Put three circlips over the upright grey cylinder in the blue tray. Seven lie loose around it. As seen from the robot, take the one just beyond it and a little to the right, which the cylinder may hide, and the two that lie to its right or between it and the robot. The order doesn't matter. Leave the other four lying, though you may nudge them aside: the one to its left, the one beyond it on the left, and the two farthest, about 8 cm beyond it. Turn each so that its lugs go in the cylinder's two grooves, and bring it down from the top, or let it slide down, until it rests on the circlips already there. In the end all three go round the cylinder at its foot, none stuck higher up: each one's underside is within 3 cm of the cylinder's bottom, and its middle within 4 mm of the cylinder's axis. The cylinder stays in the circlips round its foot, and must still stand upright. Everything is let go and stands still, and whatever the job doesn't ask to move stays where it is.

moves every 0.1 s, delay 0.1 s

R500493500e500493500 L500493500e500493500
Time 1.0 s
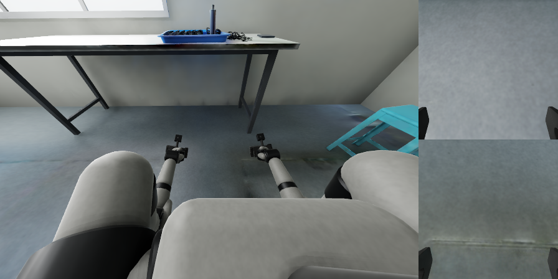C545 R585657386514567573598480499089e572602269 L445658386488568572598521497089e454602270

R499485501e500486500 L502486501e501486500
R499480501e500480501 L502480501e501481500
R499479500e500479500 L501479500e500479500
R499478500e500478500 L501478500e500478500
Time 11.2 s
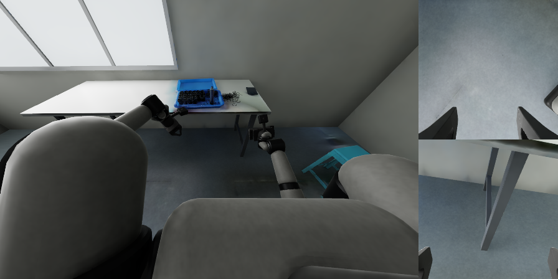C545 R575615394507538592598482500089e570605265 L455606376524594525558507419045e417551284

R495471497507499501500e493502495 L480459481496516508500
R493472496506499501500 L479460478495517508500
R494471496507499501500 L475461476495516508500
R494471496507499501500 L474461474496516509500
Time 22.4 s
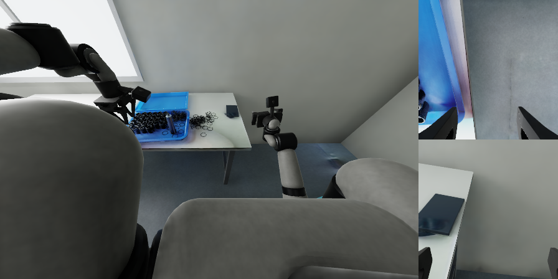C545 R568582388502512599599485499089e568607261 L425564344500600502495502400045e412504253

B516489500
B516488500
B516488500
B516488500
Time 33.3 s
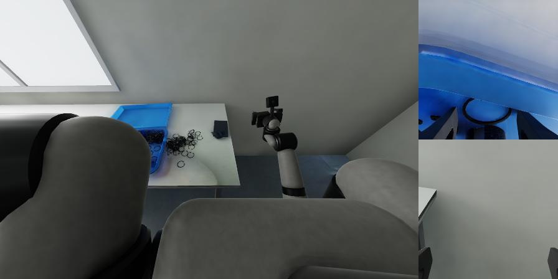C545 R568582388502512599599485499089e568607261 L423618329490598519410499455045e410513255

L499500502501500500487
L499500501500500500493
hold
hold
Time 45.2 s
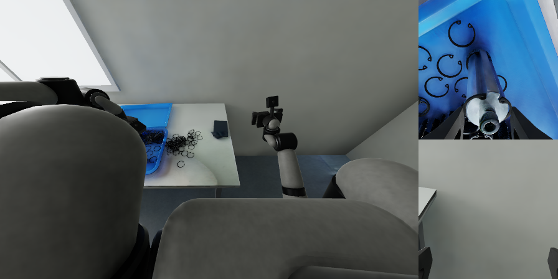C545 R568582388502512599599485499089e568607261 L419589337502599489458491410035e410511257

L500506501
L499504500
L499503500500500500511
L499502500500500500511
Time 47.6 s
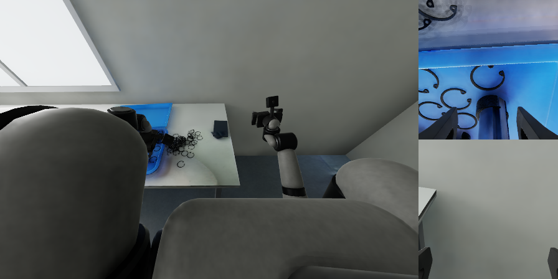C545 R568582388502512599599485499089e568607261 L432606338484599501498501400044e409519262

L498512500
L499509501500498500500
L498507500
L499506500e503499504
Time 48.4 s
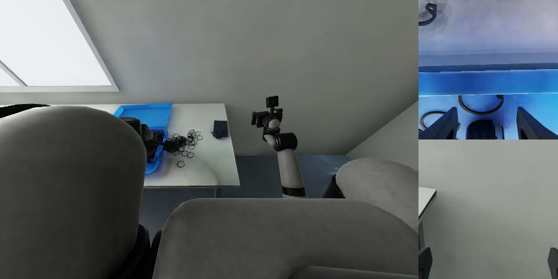C545 R568582388502512599599485499089e568607261 L430615337484599499502500400044e409523264

L501498502
L500497502
L500497502
L500497501
L500497501
L500498501
L500498501
L500498501
L500498501
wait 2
L498500502
L496504502
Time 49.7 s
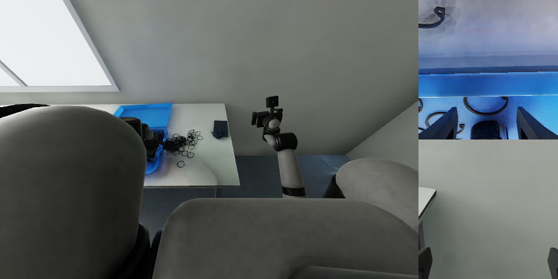C545 R568582388502512599599485499089e568607261 L430615338484599500502500400044e410524265

L496507501
L500510499
L501510498
L499508498
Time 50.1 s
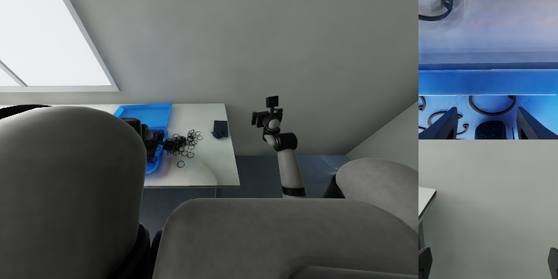C545 R568582388502512599599485499089e568607261 L429617339484599501502501400044e409524265

L499507498
L500507498
L500507498
L499507498
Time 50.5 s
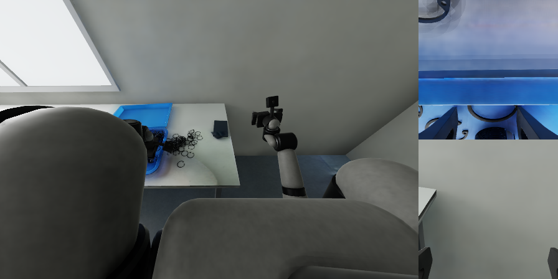C545 R568582388502512599599485499089e568607261 L429618339484599501502501400045e409525266

L500506498
L500505498
L500504498499500500487
L500504498499500500487
L500504499500500500492
L500504499
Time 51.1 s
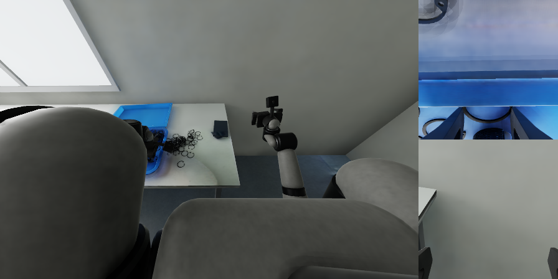C545 R568582388502512599599485499089e568607261 L429618339484599500502501400035e409525266

L500504499
L500504499
L500504499
L500503499
L500503499
L500503499
L500500500
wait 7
L502481500
L504462500
L503448501501501500500
L500447502501502501500
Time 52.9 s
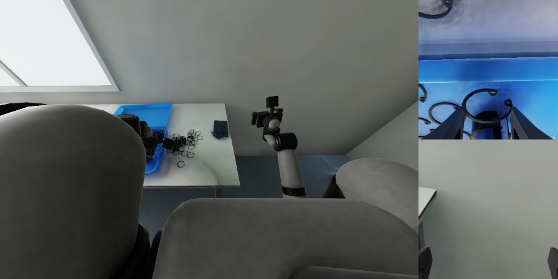C545 R568582388502512599599485499089e568607261 L430610339484599500502501400035e410521264

L499451498
L501451498500502500500
L500451499497502495500
L499453498493502492500
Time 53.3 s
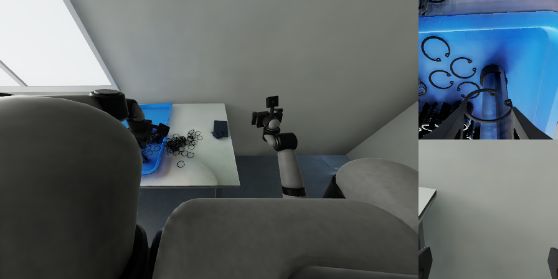C545 R568582388502512599599485499089e568607261 L430591339485599500499500400035e411512258

L486468498491500491500
L479484496492500491500
L480493496493500493500
L486500495494500495500
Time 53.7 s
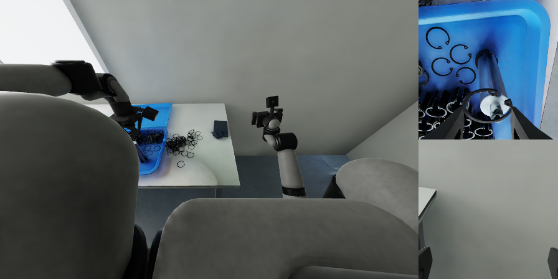C545 R568582388502512599599485499089e568607261 L424579339498599489497489401035e412508256

L489503497495500496500
L492504497495501496500
L494503497496501496500
L495502498497500497500
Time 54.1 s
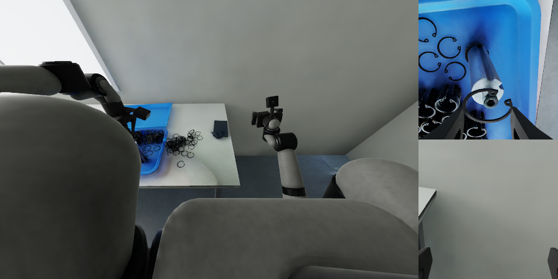C545 R568582388502512599599485499089e568607261 L420580339502599485496485401035e411509257

L494502497497500498500
L495502497497501497500
L495502498497501497500
L497501498
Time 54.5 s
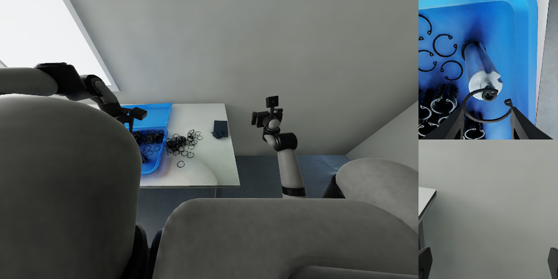C545 R568582388502512599599485499089e568607261 L417581338505598481495482402035e411510258

hold
L502499498
L502499498
L502499498
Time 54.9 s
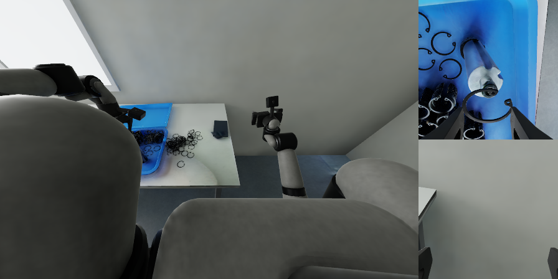C545 R568582388502512599599485499089e568607261 L416582338506598481495481402035e411511258

hold
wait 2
L501502500
L501505499
L501507500
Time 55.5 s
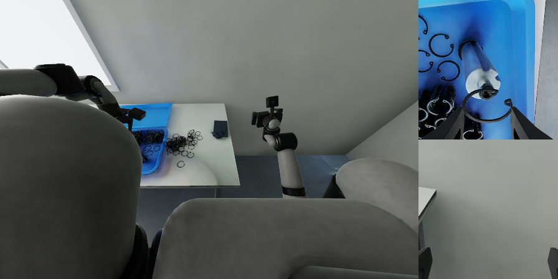C545 R568582388502512599599485499089e568607261 L417582338506598480495480402035e411511259

L501508500500499500500
L502508501
L502507500
L500507501
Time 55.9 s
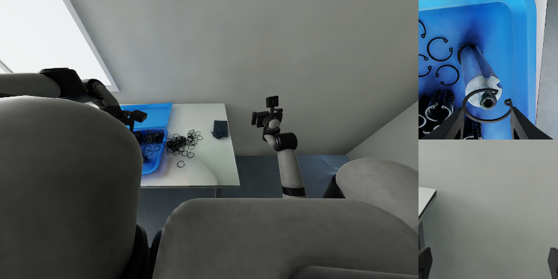C545 R568582388502512599599485499089e568607261 L417584338507598479495480402035e411512259

L498507502
L498506501
L499506501
L498506501
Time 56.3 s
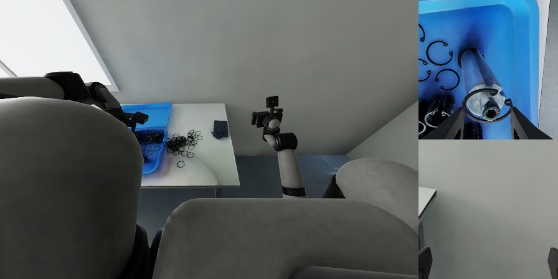C545 R568582388502512599599485499089e568607261 L418586338507598479494480402035e411512260

L499505500
L500503498
L501501498
L502501498
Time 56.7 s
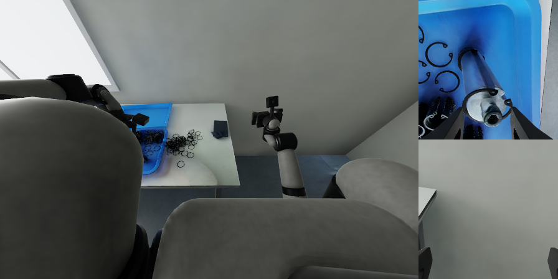C545 R568582388502512599599485499089e568607261 L418588337507598479494480402035e411513260

L501501499
L500502499
L500503499
L500504500
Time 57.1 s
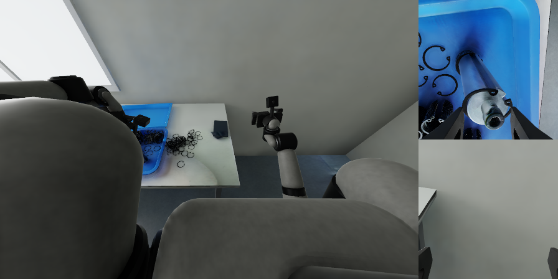C545 R568582388502512599599485499089e568607261 L419589336507598479494480402035e411512259

L498505501
L497506502
L497506501
L498506502
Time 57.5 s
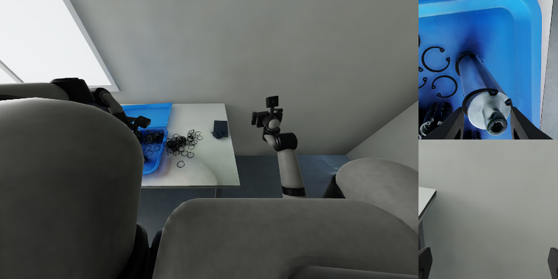C545 R568582388502512599599485499089e568607261 L419590337507598479494480402035e410513260

L497505502
L498503501
L498501501501499501511
L498501501501499501511
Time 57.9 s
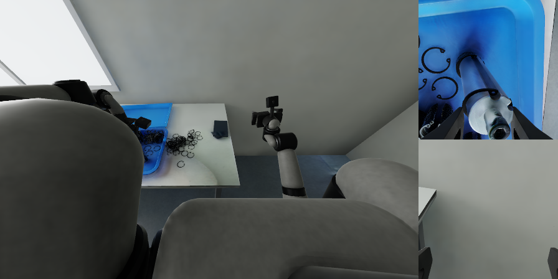C545 R568582388502512599599485499089e568607261 L419591337507598479494480402038e410513260

L497501501501499501507
L498501501
hold
hold
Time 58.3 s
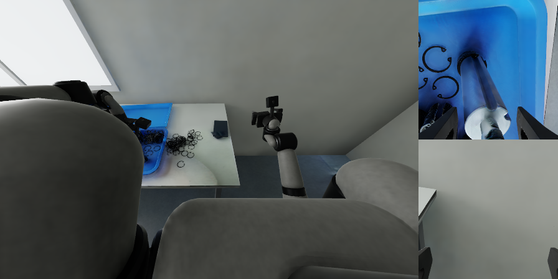C545 R568582388502512599599485499089e568607261 L419592337507598480495480402045e410513260

hold
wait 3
L505496500500492501500
L510493500501485502500
L517490503503485503500
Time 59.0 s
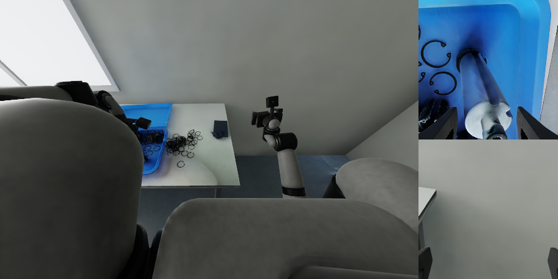C545 R568582388502512599599485499089e568607261 L419592337507598480504480402045e410513260

L517489505504485505500
L517492507504485506500
L520495509504486507500
L519501511503486508500
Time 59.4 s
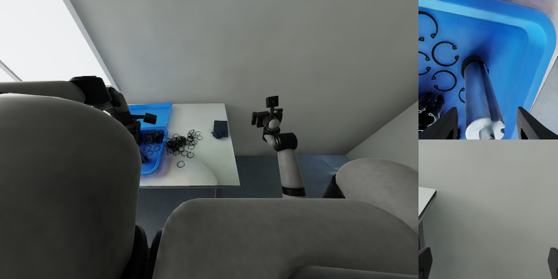C545 R568582388502512599599485499089e568607261 L425589339501599487532487406045e411514262

L518504513503487508500
L512510513502487508500
L508513512501487507500
L502517511500485506500
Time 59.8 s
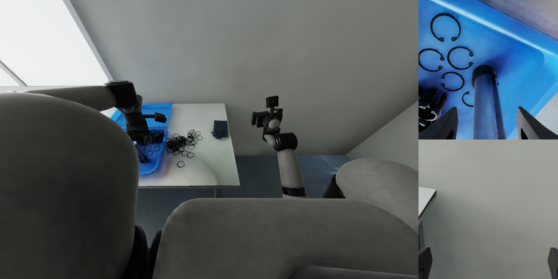C545 R568582388502512599599485499089e568607261 L429593344491599490552497415045e412520270

L498519511500484506500
L496519510500484503500
L497518510499484501500e510511522
L493520507499483500500e509512519
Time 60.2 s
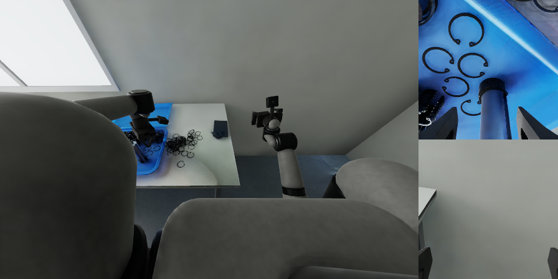C545 R568582388502512599599485499089e568607261 L425601348486598488572501430045e415527279

L494518505500483500500
L498510504500490499500
L500514498499496499500
L500515497499498499500
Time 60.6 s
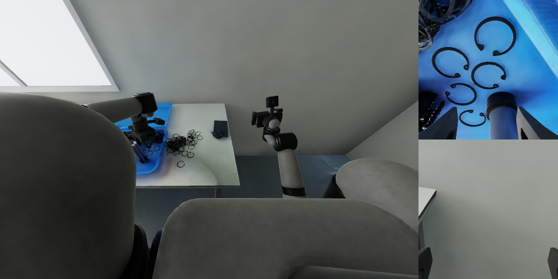C545 R568582388502512599599485499089e568607261 L423606349487598486581502442045e417531283

L501516496499498498500
L502512498
L501509498500498499500
L502508498
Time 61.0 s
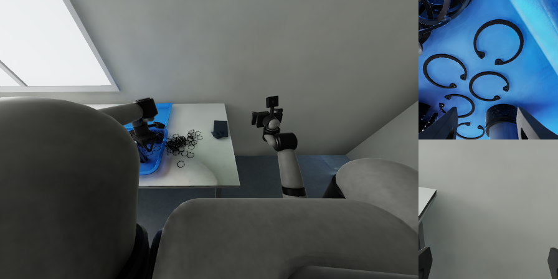C545 R568582388502512599599485499089e568607261 L422611348488598486583502444045e416535284

L502508498e501500502
L503508499499499499500e502499502
L500505501
L501501502
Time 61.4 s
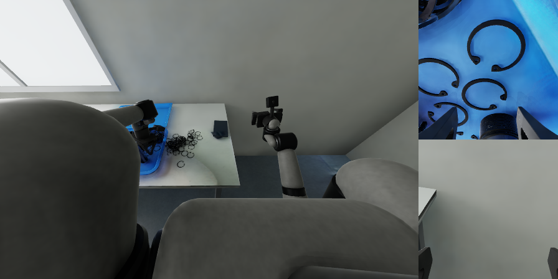C545 R568582388502512599599485499089e568607261 L422615347489598484584501446045e417537284

hold
hold
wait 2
L500502501
L499506501
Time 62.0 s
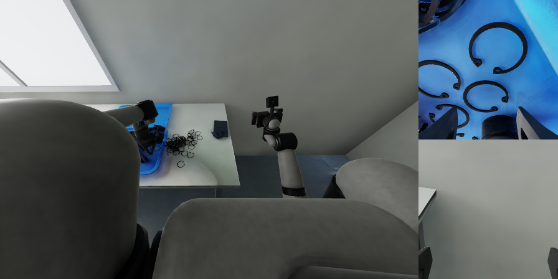C545 R568582388502512599599485499089e568607261 L422615347489598484584501446045e417537284

L499509500
L500509499
L500507499
L500505501
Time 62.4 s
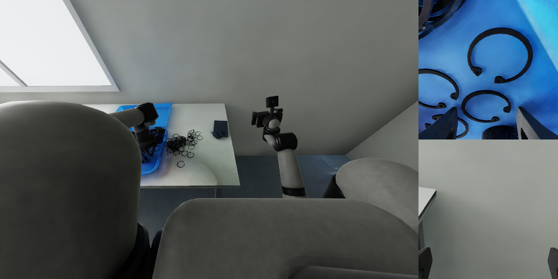C545 R568582388502512599599485499089e568607261 L422618347489598484584501446045e417539284

L500504500
L500503500
L501502500
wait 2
L501501501
L501501501500501500487
L501500501500500500487
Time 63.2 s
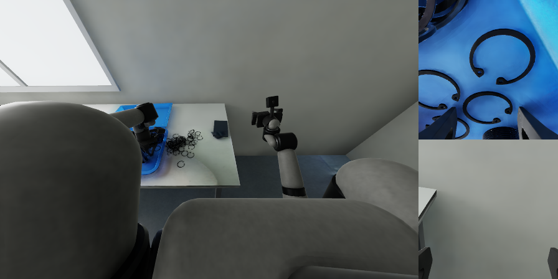C545 R568582388502512599599485499089e568607261 L422618347489598484584501447043e417539284

L500500501500500500492
hold
hold
hold
hold
hold
L499499501
L499499501
L500500500
L500500500
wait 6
L500479502500497500500
L500458504500495500500
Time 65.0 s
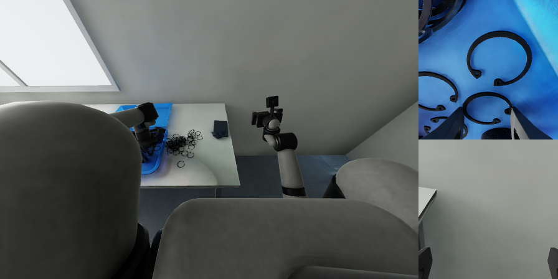C545 R568582388502512599599485499089e568607261 L422617347490598484585500447035e417538284

L499442507501492500500
L497438508503490500500
L497441504501489499500
L496442504500489499500
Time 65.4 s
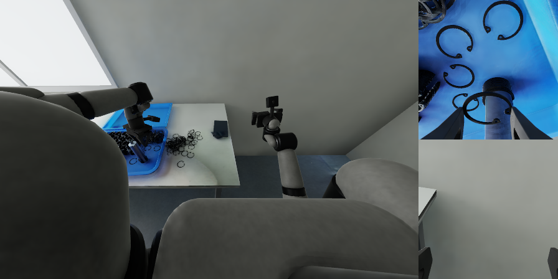C545 R568582388502512599599485499089e568607261 L421599348491598482590500456035e421523285

L499447505496489495500
L502454504493489491500
L501470496493492492500
L504482490494494493500e519482502
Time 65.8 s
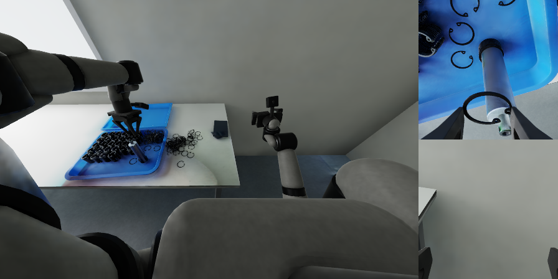C545 R568582388502512599599485499089e568607261 L418581346503596471596489474035e431509288

L502491486494494493500e514487500
L503494489496495494500
L505496493498497495500
L506500493498497495500
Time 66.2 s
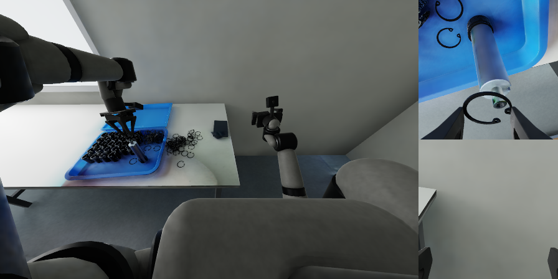C545 R568582388502512599599485499089e568607261 L418580341510593465596482480035e435505288

L504502492498497495500
L503501492498497495500e507495501
L502502491497497495500e509494502
L502499496499498498500
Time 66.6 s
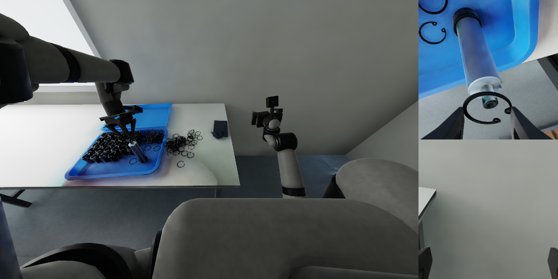C545 R568582388502512599599485499089e568607261 L418582337516591461596477485035e436505288

L506495501
L504497499
L503498499e504497501
L503497500e505497501
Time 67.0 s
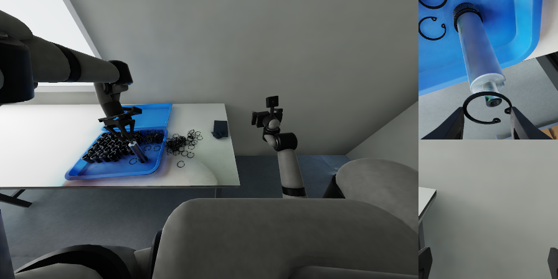C545 R568582388502512599599485499089e568607261 L419583337518590461596475486035e437504288

L501496502
L503496502
L501498500
L501498500
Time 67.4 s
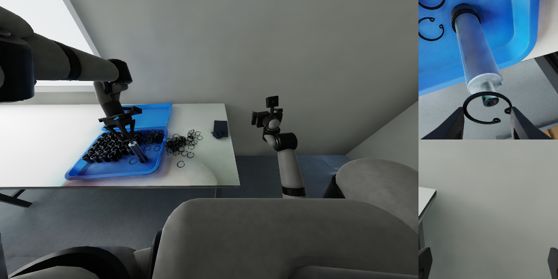C545 R568582388502512599599485499089e568607261 L418582337517591462596476486035e438504288

hold
hold
hold
hold
